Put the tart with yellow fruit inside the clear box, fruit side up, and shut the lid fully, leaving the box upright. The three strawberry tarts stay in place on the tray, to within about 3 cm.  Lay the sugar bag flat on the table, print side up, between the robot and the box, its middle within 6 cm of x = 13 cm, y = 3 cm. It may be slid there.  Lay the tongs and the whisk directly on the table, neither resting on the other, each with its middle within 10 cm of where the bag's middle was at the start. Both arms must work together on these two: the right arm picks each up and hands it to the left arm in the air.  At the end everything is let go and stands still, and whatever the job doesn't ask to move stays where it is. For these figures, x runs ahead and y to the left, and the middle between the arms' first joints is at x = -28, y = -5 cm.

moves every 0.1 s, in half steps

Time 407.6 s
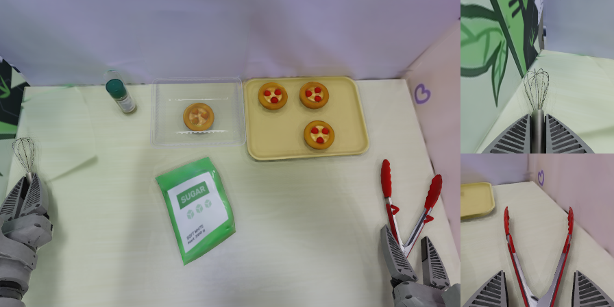C573 R604653255523553582596500473071e571588103 L401652284470553580594500535017e434606131

R498500499500498500460 L501502498497498501521
R503500499500500500460 L501502498498500499518
R500500500 L500500500500500500505
R500500500500500500509 L500500500
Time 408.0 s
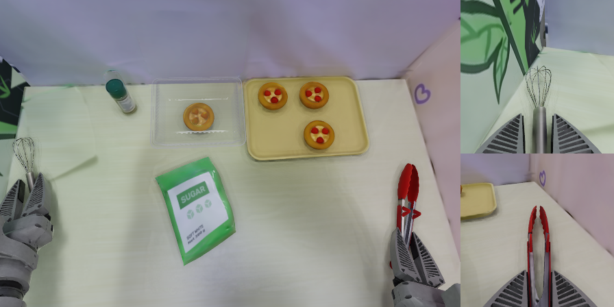C573 R604652255522553582596500474027e571588103 L401653283469554579593501536034e434606132

R500500500500500500511 L500498500
R500500500500500500508 L501496498
L501496498
hold
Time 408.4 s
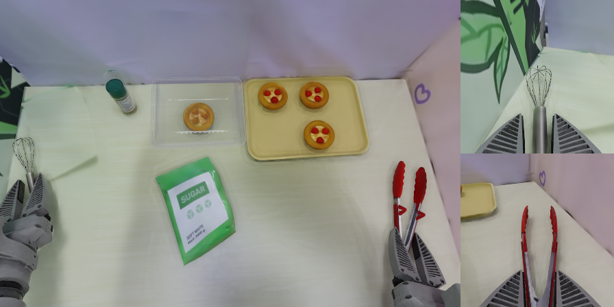C573 R604652255522553582596500474036e571588103 L401653283469554579593501536035e434606131

hold
hold
R500500500500500500465
R500500500500500500465
R500500500500500500475
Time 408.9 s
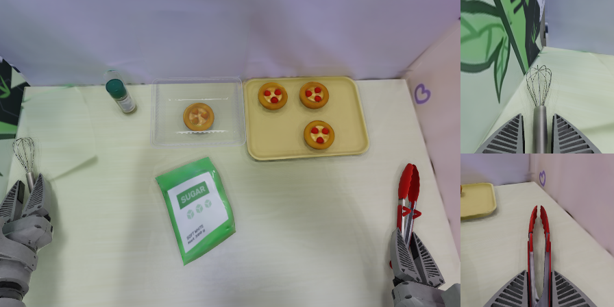C573 R604652255522553582596500474026e571588103 L401652283470554579593501536035e434606131

R500500500500500500476
R500500500500500500476
R498480499 L502476496
R496458500 L504454493
R493438496503500499490 L510436485504500502506
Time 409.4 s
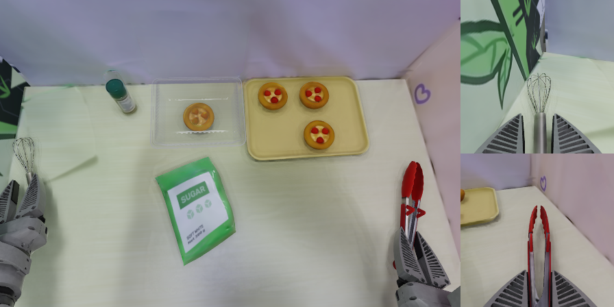C573 R603647255523552582596500474026e571587102 L401646281469553579593501536036e435605130

R492430494505500498490 L514426480507500504506
R488430492505498498490 L519426476508500502520
R486430493505498498490 L521428472510500503518
R487438491505500498490 L521438472510500503517
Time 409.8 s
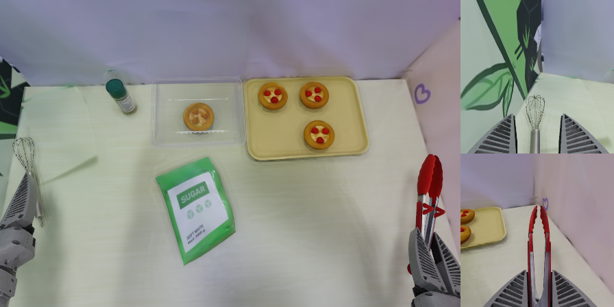C573 R601633254523549584597500474026e571582098 L405631277469547582594500535057e437604125

R488446492505500498490 L517448475510500503510
R496470496 L509470487506500501505
R498488499 L500490496
hold
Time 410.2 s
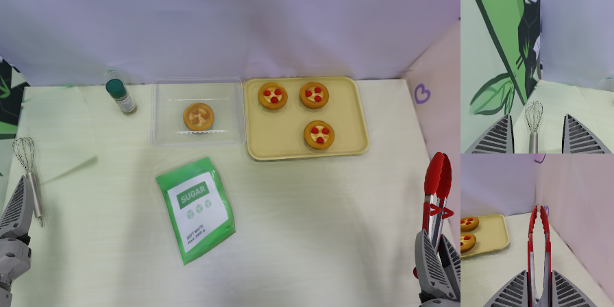C573 R600628253523547585597500474026e571579096 L407626274468545584594500535063e439603121

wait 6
L508502502e500500500
L528510507502504492500e500500500
L555522512502508483500e502502501
L579530517502512474500e505504503
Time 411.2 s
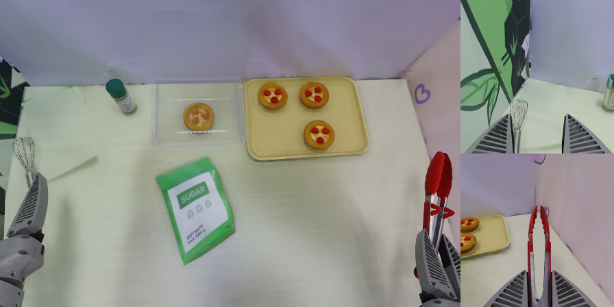C573 R600627253523547585597500474026e571579096 L415628276476545586595491531063e440603121

L605534519501516467500e506506505
L623530522503516459500e507506508
L638522520504518453500e508506506
L644512517503518450500e510506507
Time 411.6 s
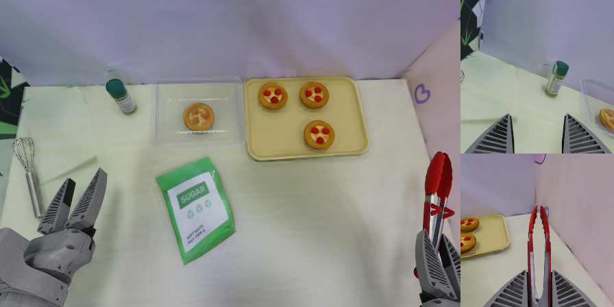C573 R600627253523547585597500474026e571579096 L443632281503546589590461518063e441604122

L650498513505518446500e512508508
L648482508504516444500e512508506
L642470502503516441500e512506506
L630458500503514441500e512506506
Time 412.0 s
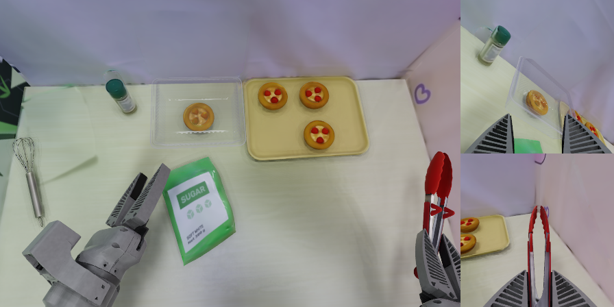C573 R600627253523547585597500474026e571579096 L474627282532536588567426506063e443606123

L616448496503512441500e512506506
L599442494502510443500e512506506
L583440495499510444500e512506508
L566442493499508448500e510506507
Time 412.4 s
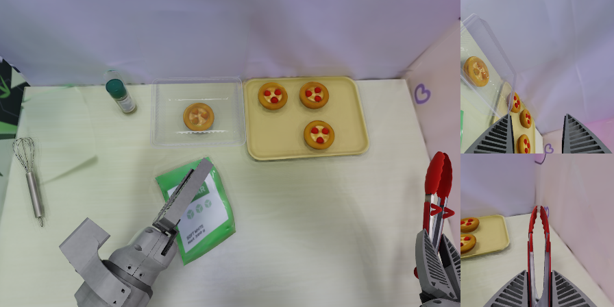C573 R600627253523547585597500474026e571579096 L495613281551516585530405500063e446607125

L549446496499506457500e508504506
L538454497497506461500e508504506
L526464497498504468500e506504505
L516476499497502479500e505502503
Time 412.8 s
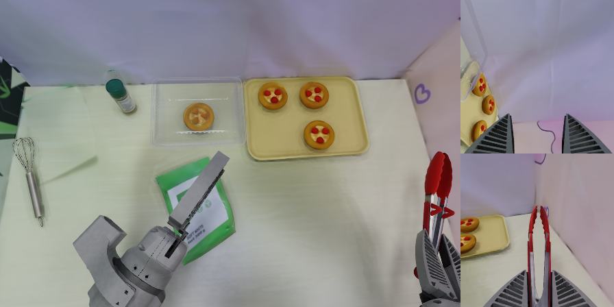C573 R600627253523547585597500474026e571579096 L502602280556502583504400499063e447608126

L510488498497502487500e504502502
L504500500e502500501
L503504499
L503504499
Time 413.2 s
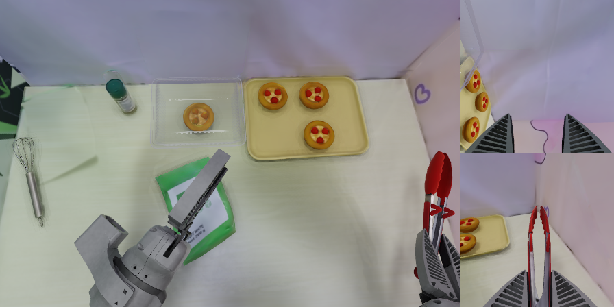C573 R600627253523547585597500474026e571579096 L502601280556500583500400500063e447608126

L504504497
L504506497
L503506499
L503504499
L504502497
hold
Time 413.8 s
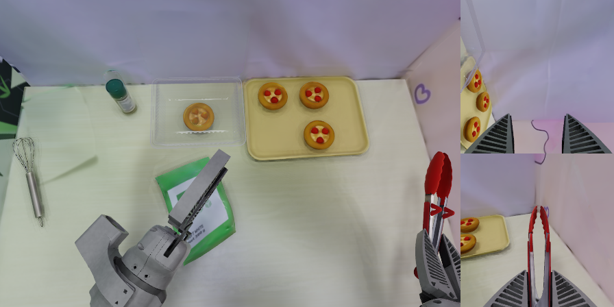C573 R600627253523547585597500474026e571579096 L503602280557501582500400501063e447608126

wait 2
R496504500501500503490e500500500
R482512504500498509490e500506504
R462528510499496520490e499514511
R444536517500496527490e498524517
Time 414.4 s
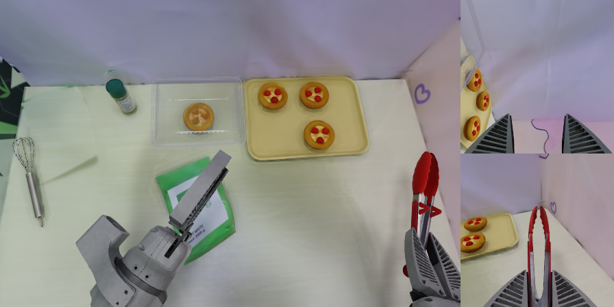C573 R594631254517549586597509476026e571581097 L503602280557501582500400501063e447608126

R428540522499496533490e497532523
R407538529500494540490e496538530
R393536534500492545490e496542534
R381526536502490550490e494544538
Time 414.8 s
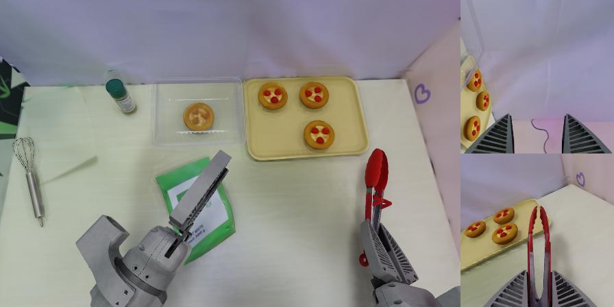C573 R575638259498552586591537480026e570587103 L503602280557501582500400500063e447608126

R370512540502488555490e494546542
R367496542501488556490e494548546
R364478543502486557490e494546551
R367462541504486558490e493544550
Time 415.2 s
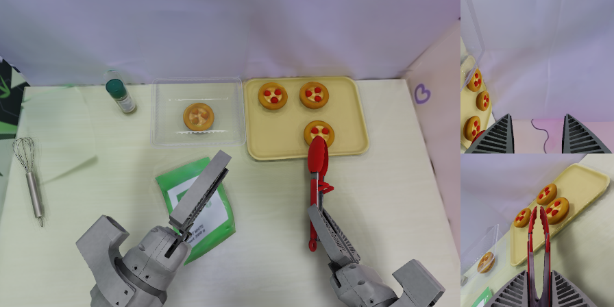C573 R547637267470544585569571487026e569596111 L503602280557501582500400500063e447608126

R373446539504486558490e493540550
R384430535504486558490e494538553
R398418534505486556490e494536553
R411414529505486552490e494532551
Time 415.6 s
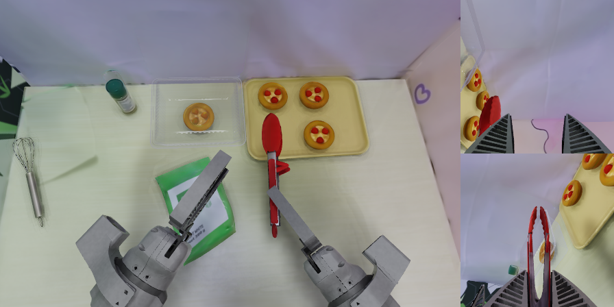C573 R524623273448525581536593494026e568603121 L503602280557501582500400500063e447608126

R426412527505486547490e495528549
R440414521505488543490e495524545
R453420517504490536490e494518538
R466432514505492530490e495516531
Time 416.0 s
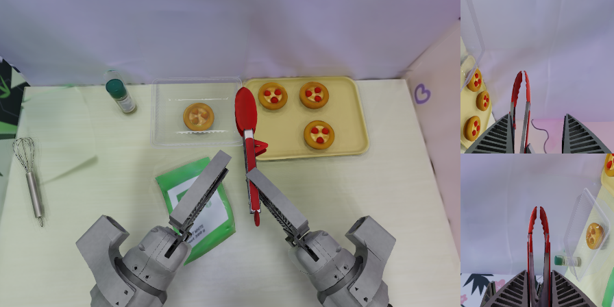C573 R513607276437507578509600498026e567607128 L503602280557501582500400500063e447608126

R477448511504494522490e496512525
R486466506503496513490e498508517
R492482503502496505490e499504511
R496490500
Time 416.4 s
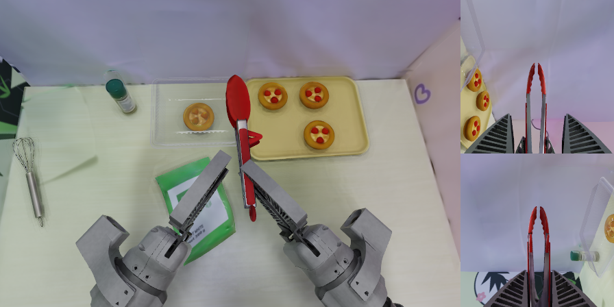C573 R511602277435501576501600499026e567608131 L503602280557501582500400500063e447608126

R500494500
R502494501
R502494501
R500494500
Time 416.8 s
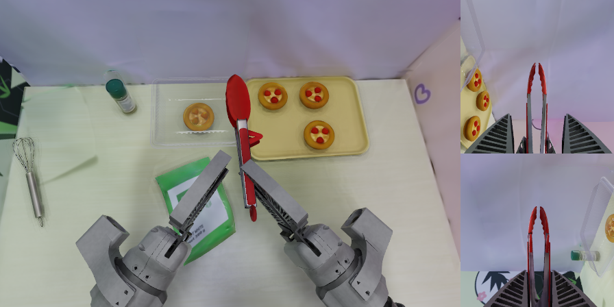C573 R511602277435501576501600500026e567608131 L503602280557501582500400500063e448608126

hold
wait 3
L510500516
L521500533
L520500541
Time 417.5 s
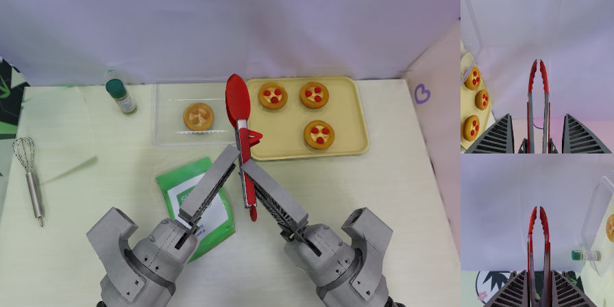C573 R511602277435501576501600500026e567608132 L507602283558501582501400501063e449609129

L514498539
L510498534
L506498528
L504500522
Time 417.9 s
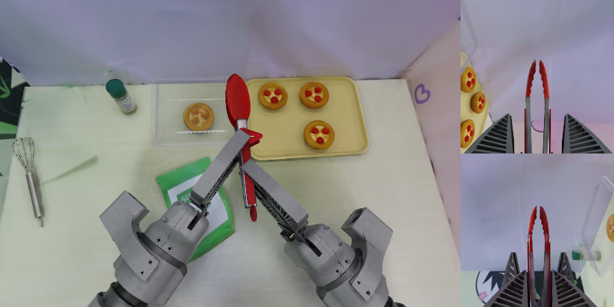C573 R511602277435500576501600500026e567608132 L510601288557501582501400500063e450612135

L504502520
L503502517
L502500514
L500500513
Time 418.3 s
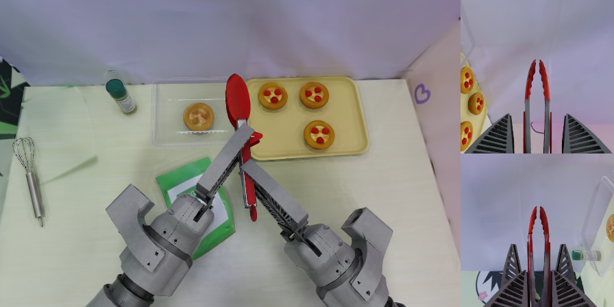C573 R511602277435500576501600500026e567608132 L511601291557501582501400500063e451612137

L500502513
L502502514
L500502513
L495502509
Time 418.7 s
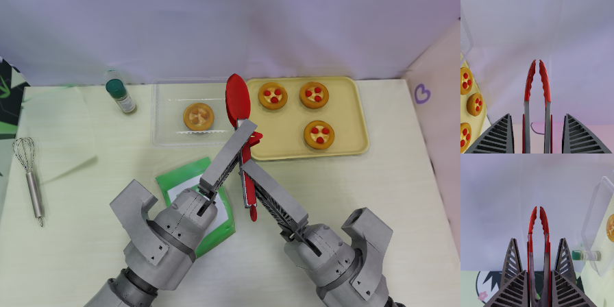C573 R511602277435500576501600500026e567608132 L512601292557501582501400500063e451613139

L495502506
L496502504500498500460
L496502504500498500460
L496500504499498497460
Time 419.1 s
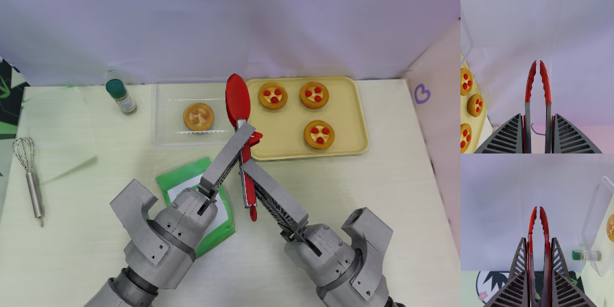C573 R511602277435500576501600500026e567608132 L512602292557501582501400500037e452613139

L496500503499498497465
L495500502500498500465
L495500502500500500465
L496500503
L496500503
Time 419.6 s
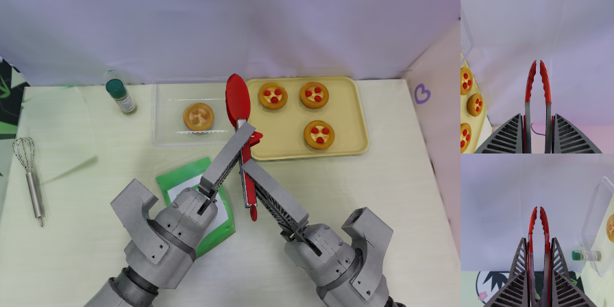C573 R511602277435500576501600500026e567608132 L512602292557500582500400500037e451613139

L495500502
L495500502
L495500502
L495500502
L495500502
L496500503
R500500500500500500530 L496500503
R500500500500500500530 L495500502
R500502500500500500526 L496500503
R500502500500500500505
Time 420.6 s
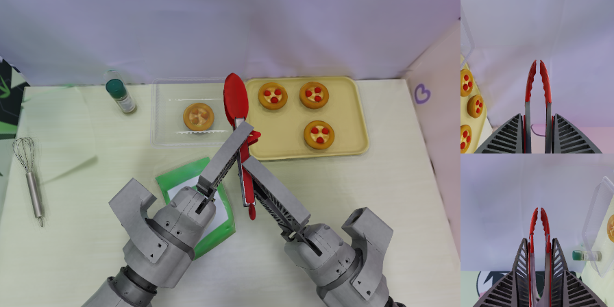C573 R511601277435500576500600500053e567608131 L511602293557501582500400500037e451613139

hold
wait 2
R515502483
R532500467
R540492453
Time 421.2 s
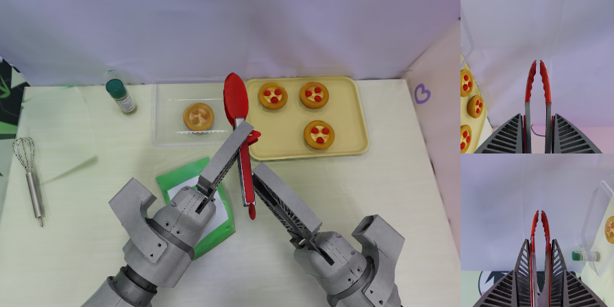C573 R516601274435500576500600500053e569607128 L511602293557501582501400500037e451613139

R538486452
R522490469
R521480472
R530464468
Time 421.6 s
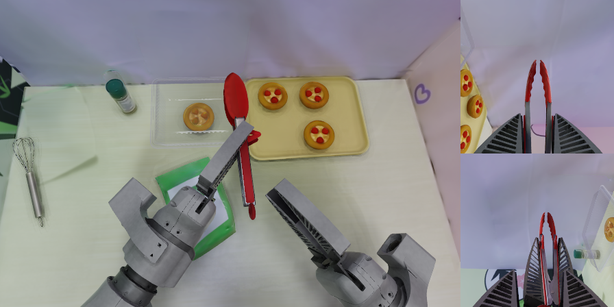C573 R522596267435500576500600500053e573605123 L511602293557501582500400500037e451613139

R522456473
R513456482
R508474493
R504494497
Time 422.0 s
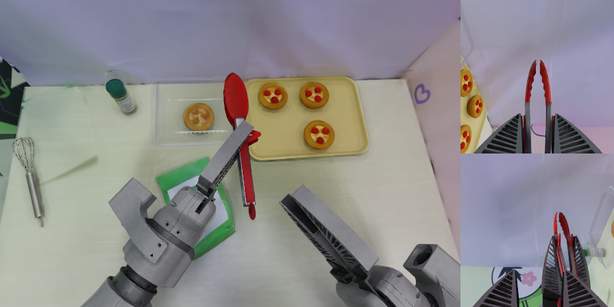C573 R525589264434500575500600500053e576603121 L511602293557501582500400500037e451613139

R500502500
R502502501
L498502499501500503490e502500496
L496506498503498508490e499500497
L493512501506498519490e496500498
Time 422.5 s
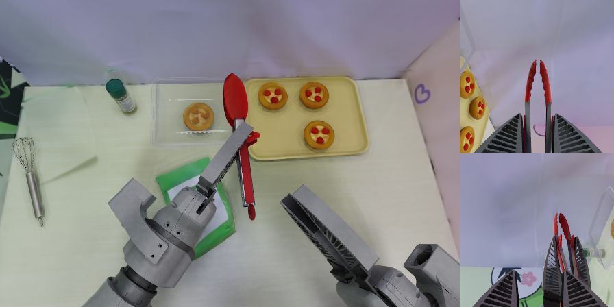C573 R525589265435500576501600500053e576603121 L511603293556502583505400499037e451613139

L487516503508498529490e495500502
L480522504509498536490e492500503
L472526506511498541490e489500504
L462534508510498547490e488500505
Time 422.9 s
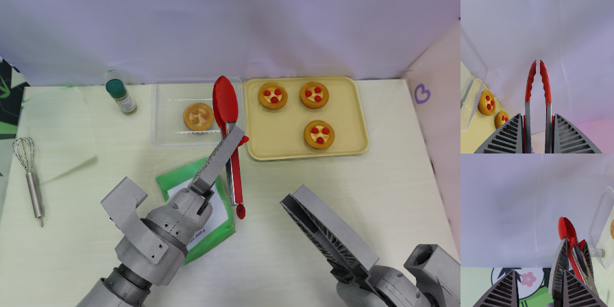C573 R525589265435500576501600500053e576603121 L506609294553512584531405494037e450613140

L451538509510498552490e487498504
L438540511510496556490e487498504
L422542512509494558490e487498504
L406540513506492559490e485498504
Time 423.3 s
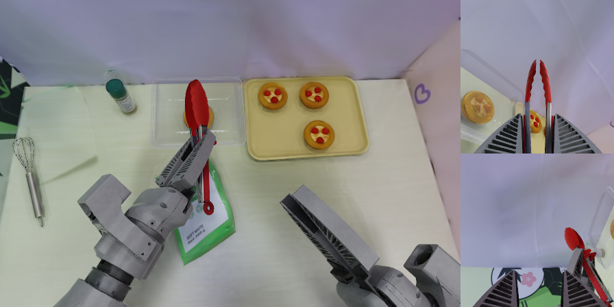C573 R525589265435500576500600500053e576603121 L491619297541528587567426492037e447612141

L391538512502490559490e484498505
L378530510500488558490e486498506
L367520507501486556490e487498504
L362510502501484552490e486496502
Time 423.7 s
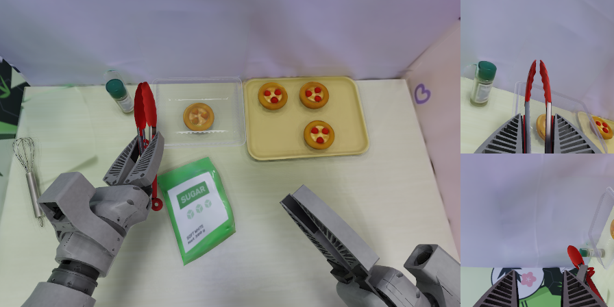C573 R525589265435500576500600500053e576603121 L465626299518540590592460500037e444612142

L360502497498482548490e487498503
L365496492496482543490e488498505
L376486489496482538490e488498505
L390482487497484532490e491498504
